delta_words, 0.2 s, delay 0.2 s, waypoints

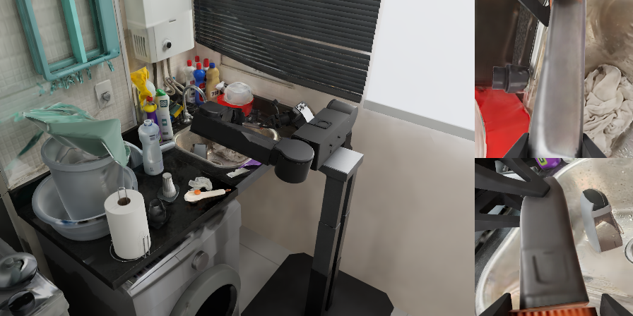R 121 1014 1762, -96 27 -5, 10 52 85, 51. L 25 996 1762, 46 60 66, -17 79 -59, 30. Camera 1097, 0 56 83, 100 0 0

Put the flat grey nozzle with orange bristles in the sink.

R up 1 near 2 tipaway 0 open 19 L right 2 up 1 away 1 cw 1 tipright 1 close 30
